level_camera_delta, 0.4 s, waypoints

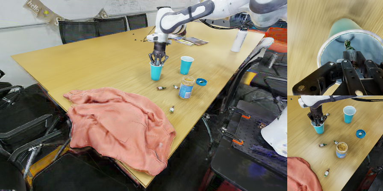R 112 439 901, -5 98 -17, 95 -1 -31, 18. Camera 533, 3 60 80, 100 -5 0

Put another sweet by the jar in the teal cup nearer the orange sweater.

R498506505505499500515
